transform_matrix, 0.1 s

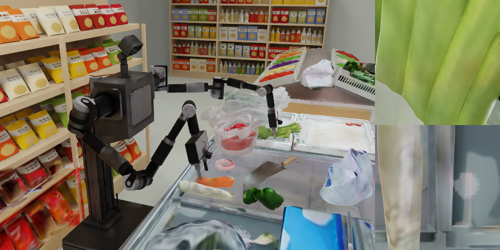R 603 -312 158, 22 0 -98, 3 -100 0, 81. L 798 488 60, 20 3 -98, 14 -99 0, 57. Base. Camera 1030 -1632 877, -33 88 -34, 94 35 0
right matrix: 0.976 0.027 0.218 0.603 0.027 -1.000 0.003 -0.312 0.218 0.003 -0.976 0.158; gripper: 0.081
left matrix: 0.970 0.143 0.197 0.798 0.140 -0.990 0.031 0.488 0.199 -0.002 -0.980 0.060; gripper: 0.057
base: 0.000 0.000 0.000

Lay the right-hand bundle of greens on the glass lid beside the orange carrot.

right matrix: 0.975 0.027 0.218 0.603 0.027 -1.000 0.003 -0.312 0.218 0.003 -0.976 0.158
left matrix: 0.970 0.144 0.197 0.798 0.140 -0.990 0.032 0.488 0.199 -0.003 -0.980 0.060; gripper: 0.050
base: 0.000 0.000 0.001
